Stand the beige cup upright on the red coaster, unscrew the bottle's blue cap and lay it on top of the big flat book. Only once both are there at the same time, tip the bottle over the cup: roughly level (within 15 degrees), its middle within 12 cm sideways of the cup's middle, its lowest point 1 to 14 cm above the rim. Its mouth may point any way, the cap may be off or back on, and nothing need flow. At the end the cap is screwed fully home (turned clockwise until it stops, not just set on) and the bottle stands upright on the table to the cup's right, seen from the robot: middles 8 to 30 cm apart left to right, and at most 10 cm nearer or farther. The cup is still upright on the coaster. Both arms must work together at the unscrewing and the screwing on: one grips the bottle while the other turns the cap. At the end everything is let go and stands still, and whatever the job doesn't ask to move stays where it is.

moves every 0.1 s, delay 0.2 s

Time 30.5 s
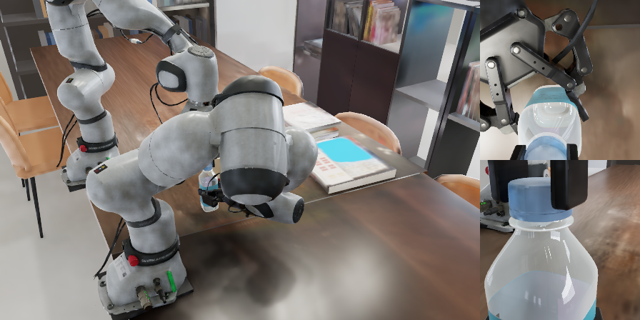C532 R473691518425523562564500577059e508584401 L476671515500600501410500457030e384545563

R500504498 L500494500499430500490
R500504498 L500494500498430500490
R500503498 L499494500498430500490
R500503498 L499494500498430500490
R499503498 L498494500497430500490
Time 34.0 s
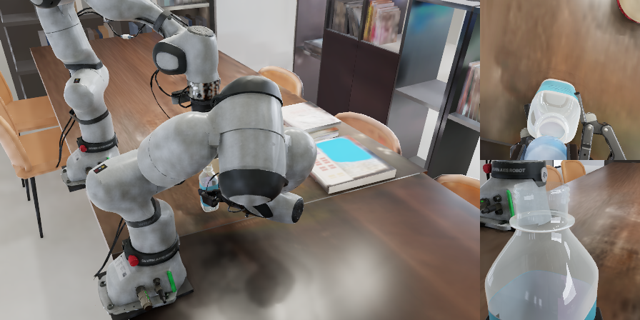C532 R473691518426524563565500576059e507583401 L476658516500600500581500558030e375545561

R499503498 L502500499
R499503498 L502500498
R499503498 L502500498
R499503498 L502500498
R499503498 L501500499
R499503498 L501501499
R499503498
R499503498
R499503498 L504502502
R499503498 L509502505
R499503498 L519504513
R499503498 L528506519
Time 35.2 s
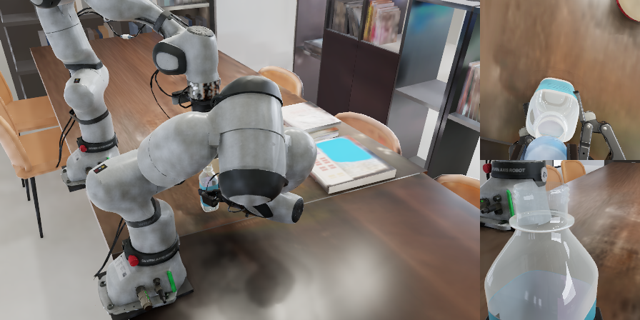C532 R473691518426524563565500576059e507584401 L476658516500600500581500558030e375545561

R499503498 L536509523
R499503498 L543511525
R499503498 L547512525
R499503498 L549512525
R499503498 L550513525
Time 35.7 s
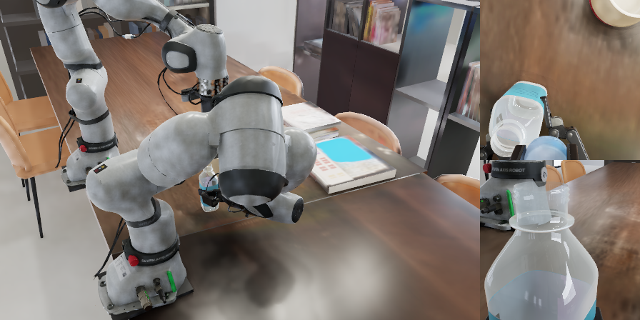C532 R473691518426524563565500576059e507584401 L484659524502600500581499559030e379545562

R499503498 L550513525
R499503498 L550514525
R499503498 L550515525
R499503498 L549518526
R499503498 L549520526
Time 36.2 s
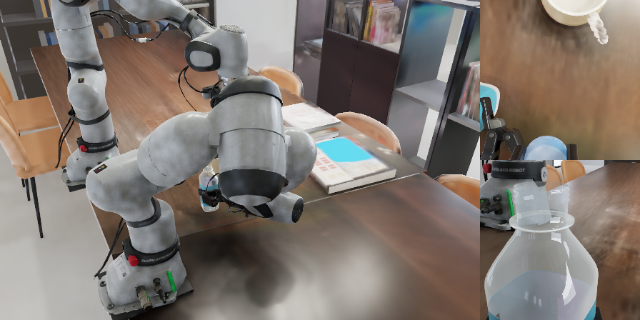C532 R473691518426524563565500576059e507584401 L500662535502600499581499559030e393547566

R499503498 L549522527
R499503498 L549523527
R499503498 L548524528
R499503498 L548524528
R499503498 L548524528
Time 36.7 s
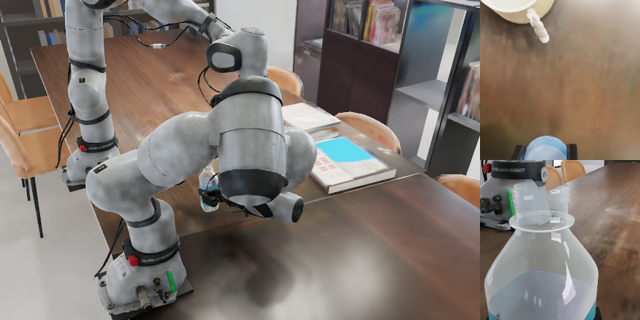C532 R473691518426524563565500576059e507584401 L513666544501600498581500559030e405550571

R499503498 L548525528
R499503498e498501496 L548525529
R499503498e498501496 L547526530502501502490
R499503498 L546526530503501502490
R499503498 L545526531503501503490
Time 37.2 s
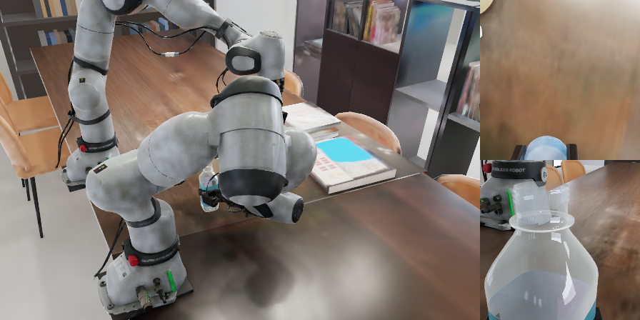C532 R473691518426524563565500576059e507584401 L527671554502600497581499559030e417557575

R499503498 L544526531503501503490
R499503498 L544527531503501503490
R499503498 L543527532504501503490
R499503498 L543528532504501503490
R499503498 L543528532504501504490
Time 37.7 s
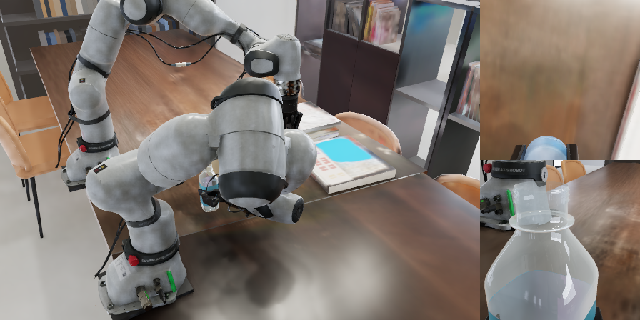C532 R473691518426524563565500576059e507584400 L542676564503600497581499559030e428566579

R499503498 L543529531504501504490
R499503498 L542530530504501503490
R499503498 L541532529504501503490
R499503498 L537533526504501503490
R499503498 L534534524505501503490
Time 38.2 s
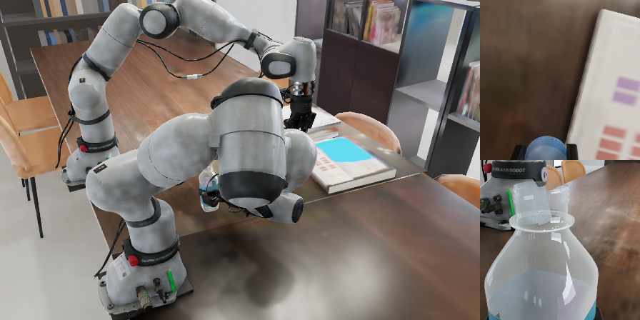C532 R473691518426524563565500576059e507584400 L555681574503600496581500559030e439577582

R499503498 L530534520505501503490
R499503498 L526535517506501503490
R499503498 L520535513506501503490
R499503498 L515534510506501503490
R499496499 L510533508506501503490
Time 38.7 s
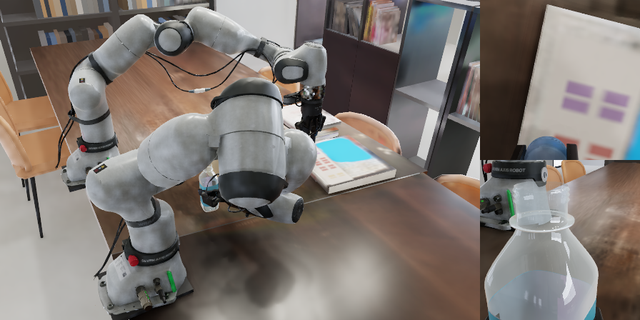C532 R473691518426524563565500576059e507584400 L566688582503600495580501559030e447591584

R499488500 L507531507506501503490
R498474504499501498490 L504529507507501503490
R495460506499501499490 L502526506507502503490
R490457504 L501523505507502503490
R486456507499501502490 L500522504506502503490
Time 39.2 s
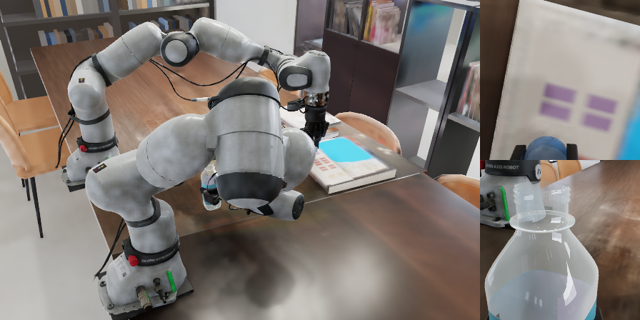C532 R475689520428526564566498575059e506583399 L569695583503600494580501560030e450599584

R482457511498501503490 L500521504506501503490
R482467509498500503490 L499520504506501503490
R481470515 L499519504507501503490
R481472520498500502490 L499519504507501503490
R480470527 L499518504507501503490
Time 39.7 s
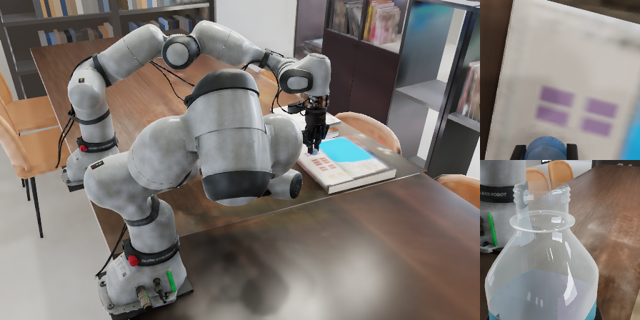C532 R474676526430526566568497573059e499579395 L570697584503600494580501559030e451601584

R479467531499501503490 L499517504506501503490
R478467535500500503490 L499516504506501503537
R477467538501500504490e512497518 L499516504506501503537
R476471542502500505490 L498516504506501503537
R476474545502500505490 L500514503505501502528
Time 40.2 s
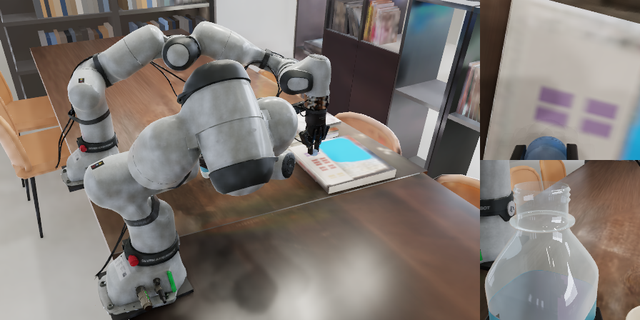C532 R471667537432530567570498571059e500576399 L569699584502600495581501559039e451603584

R478478547502500505490 L501507501504500501515
R480479548502500505490 L502499501
R483479540503500506490 L501485499
R485481532503500506490 L500475498
R489483521503500506490 L500470496
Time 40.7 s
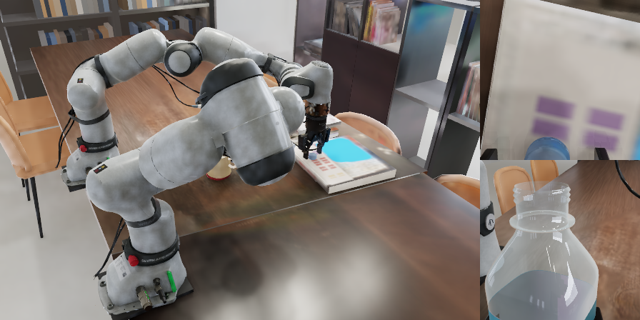C532 R466665549434531568571498570059e507578407 L569703584500600499582500557066e452606582

R491485513503499506490 L498470494
R493485508502499506490 L497471494
R493486506502499506490 L496475494
R492486506502499506490 L495478496
R491486505502499506490 L495483498
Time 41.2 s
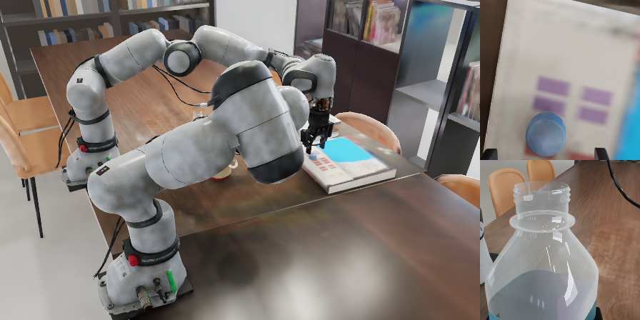C532 R465664554434530569572497569059e511581411 L571696582501600500582499557066e452605580

R491487505502498505490 L495484498
R493489504502498503490e499495505 L495484498
R496493503 L496483497
R498497501 L496483496
L496485497
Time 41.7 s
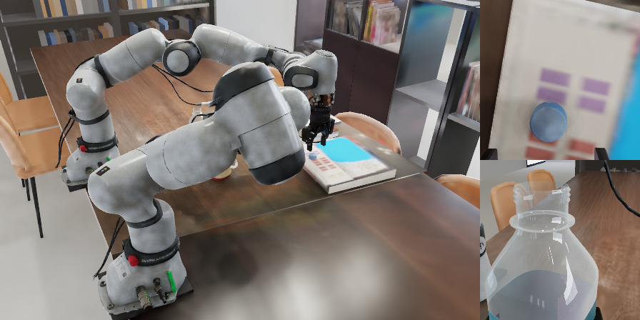C532 R463661556433526569572501569059e512581412 L572692581501600500582499557066e452605580

R500503497 L496488498
R500504497 L495490499
R500504497 L495491500
R500504497 L495492500
R500504497 L495492500
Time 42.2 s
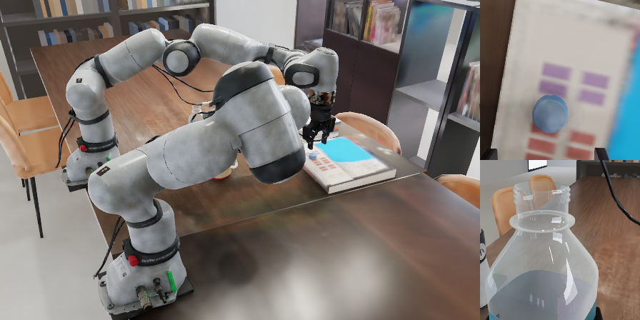C532 R462659557432524569572500570059e512581412 L572690580501600501582499557066e452605579

R500504497 L495492500
R500503497 L495494500
R500501498 L495496500
L495500500
L495502499
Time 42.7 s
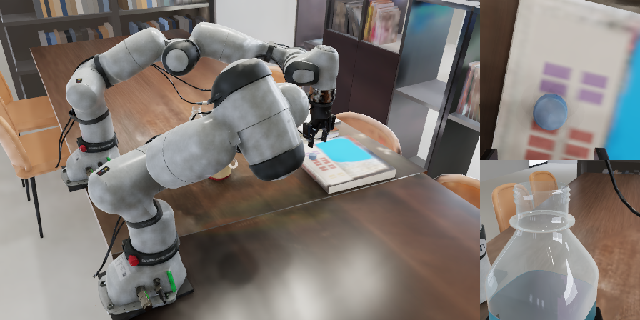C532 R463660556432526569571500570059e511580413 L572688580501600501581499558066e452604579

L497502499
hold
hold
L503500500
L503500500
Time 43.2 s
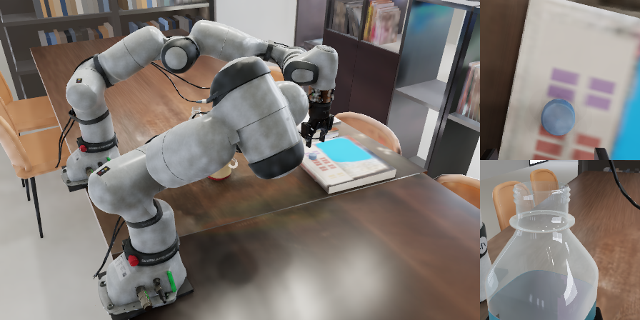C532 R463660556432526569571500570059e511579413 L570688580499600501581500559066e451602579

L503501499
L502501499
hold
hold
hold
